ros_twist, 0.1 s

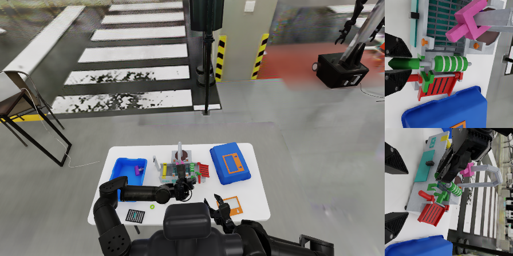R 294 -134 200, 85 32 -42, 35 -94 0, 57. L 428 -33 168, 57 -24 -79, -5 -96 27, 18. Camera -77 -35 1304, 64 -1 -77, -5 -100 -2

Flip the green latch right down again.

right_twist: {linear: {x: -0.004, y: -0.003, z: -0.001}, angular: {x: 0.00, y: 0.00, z: 0.00}}
right_gripper: {position: 0.057}
left_twist: {linear: {x: 0.015, y: -0.009, z: -0.030}, angular: {x: 0.00, y: 0.00, z: 0.00}}
left_gripper: {position: 0.000}
